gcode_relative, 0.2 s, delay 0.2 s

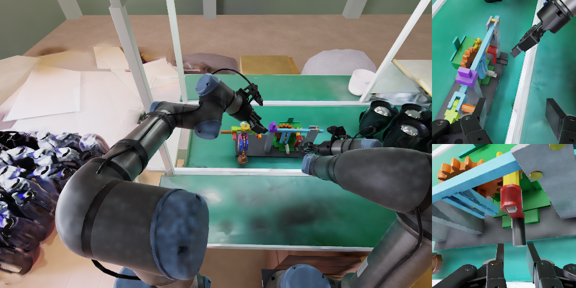R 565 -397 120, 58 41 -71, 0 -87 -50, 26. L 527 -161 314, 16 -69 -71, -97 -24 1, 64. Camera -85 -1 914, 65 2 -76, 3 -100 -1

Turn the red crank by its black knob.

T1 G91 G1 X6.2 Y1.9 Z-8.6 A0.0 B0.0 C-0.3 S35.9
